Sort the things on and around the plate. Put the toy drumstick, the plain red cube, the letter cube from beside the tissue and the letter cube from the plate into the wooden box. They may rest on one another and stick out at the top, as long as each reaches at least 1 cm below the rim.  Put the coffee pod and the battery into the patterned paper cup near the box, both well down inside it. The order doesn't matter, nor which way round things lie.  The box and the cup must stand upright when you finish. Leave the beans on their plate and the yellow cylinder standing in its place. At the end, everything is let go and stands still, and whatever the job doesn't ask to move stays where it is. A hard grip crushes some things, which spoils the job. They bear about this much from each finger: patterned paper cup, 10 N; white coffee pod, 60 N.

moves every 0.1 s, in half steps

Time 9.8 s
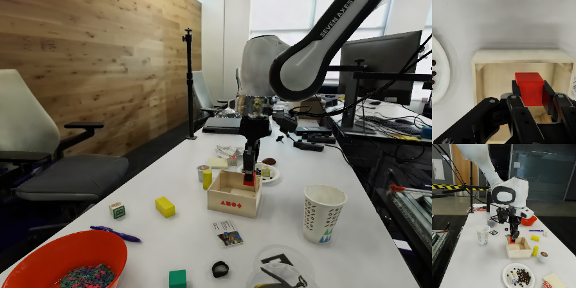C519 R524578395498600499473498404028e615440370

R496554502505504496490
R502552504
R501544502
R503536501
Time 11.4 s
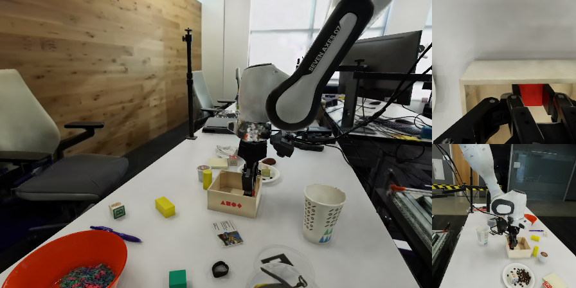C519 R525593395499600499472499404028e606446372

hold
hold
hold
hold
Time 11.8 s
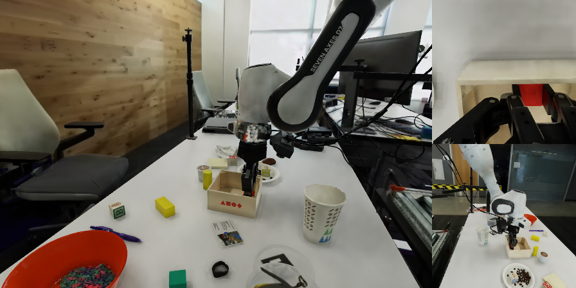C519 R524593394500600500471500404028e605446372

R502502504
R503502505
R503502505
R502500504
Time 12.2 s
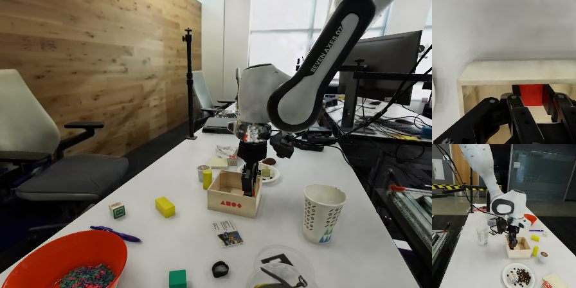C519 R525593395500600500471500404028e605446372

hold
hold
hold
hold
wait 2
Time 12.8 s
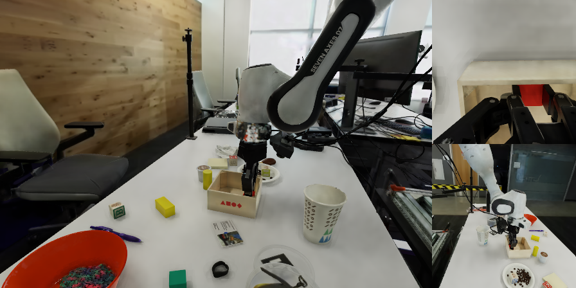C519 R525593395500600501471501404028e605446372

R500500500498500501524
R500500500498500501524
R500498500498500501524
R500498500498500501516
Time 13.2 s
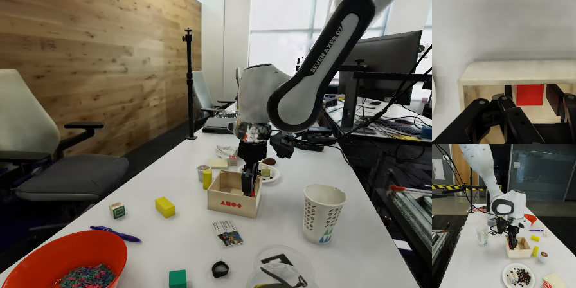C519 R525593395500600501471501404048e605446372

R498478501498500501508
R495458503
R490432507
R492410510
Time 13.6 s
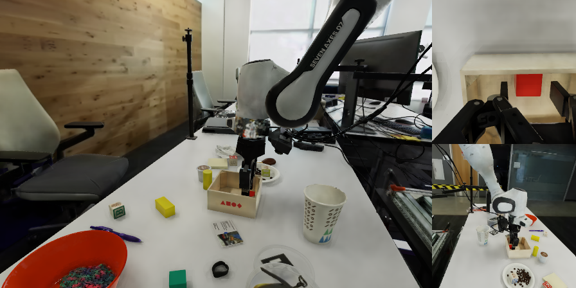C519 R523589396499600501471500404052e607445371

R494408534499516498500
R496418554498530496500
R499444575498542496500
R500468586497548497500
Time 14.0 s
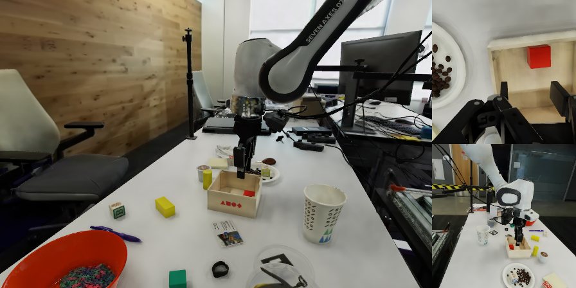C519 R521578404499600501459501409052e611443372

R499486589497552497500
R496496588497552497500
R491502586497554497500
R487506585497554497500
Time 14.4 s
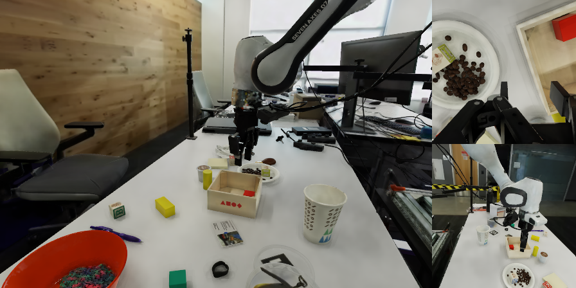C519 R522576417499600502440500420052e611443375

R485508586497554497500
R483506587497552497500
R484506589497552497500
R484506589497554497500
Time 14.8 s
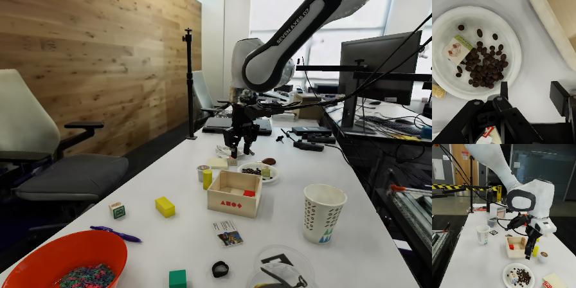C519 R520576433499600502419500441052e607447379

R482506590495554498500
R482506590495554498500
R483510592495554498500
R484514589495552498500
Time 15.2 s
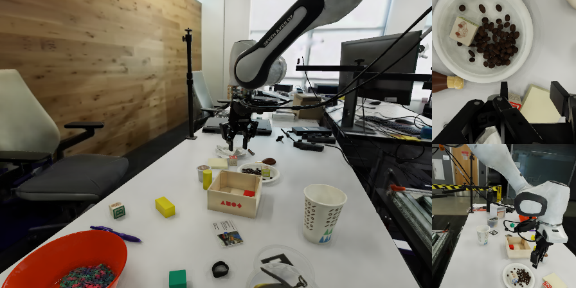C519 R519576447499600502407500464052e602451383

R485514562497538497500
R484522551497534497500
R484526542495532498500
R485526540495532498500
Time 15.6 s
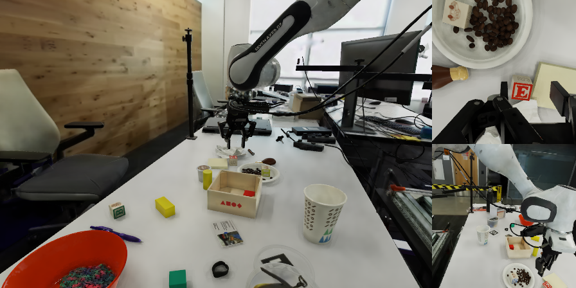C519 R518578455499600502402500478052e599455386

R490524535495526498500
R492526526495520498500
R492526517495516498500
R493524510495512498500
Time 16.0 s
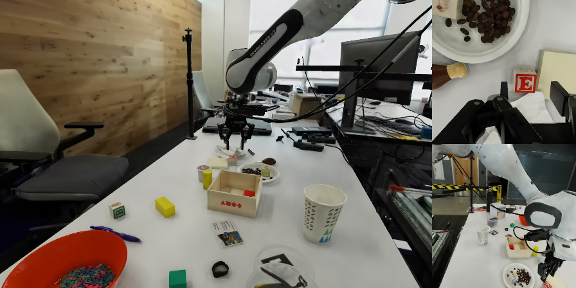C519 R518581461500600502401500488052e596459389

R494524505495510498500
R494522505495510498500
R494522507495508498500
R494522507496508500500
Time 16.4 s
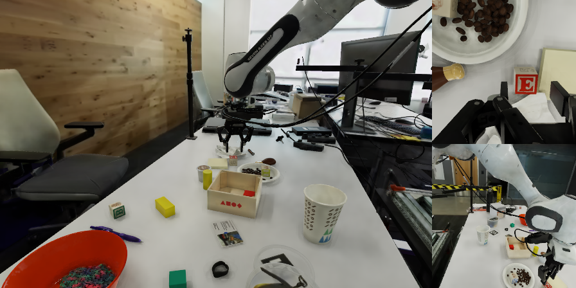C519 R517584462500600502400500490052e595461389

R495516504496508500500
R496512502496506500500
R496506500496506500500
R496504500496506500500
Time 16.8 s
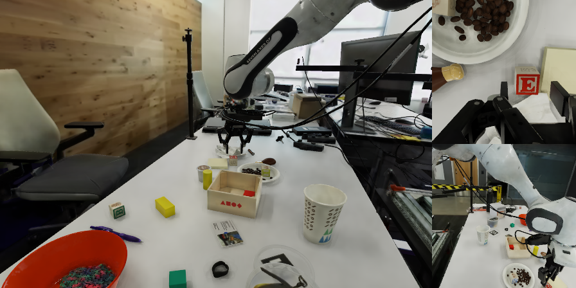C519 R517585462500600501400501491052e594462390

R496504500496506500500
R497504499496506500500
R497506499
R498504496
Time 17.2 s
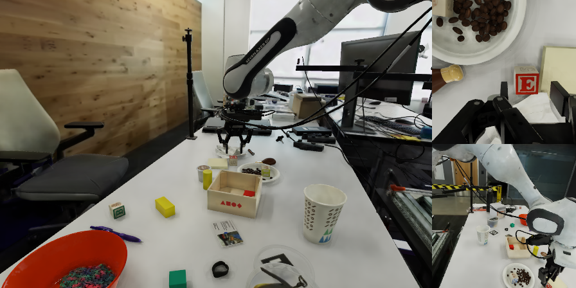C519 R517586462500600500400500493052e594463390

R497502497
R498500496
R498500496
hold
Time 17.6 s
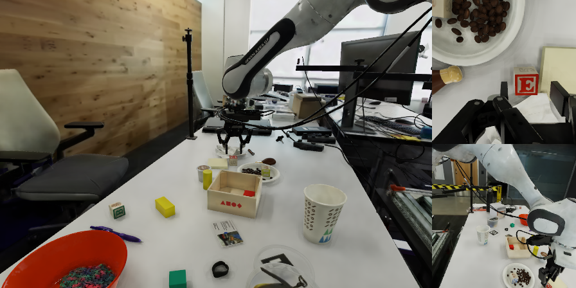C519 R517586462501600500400501494052e593463391

hold
hold
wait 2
R500510500502498499500
R500518500
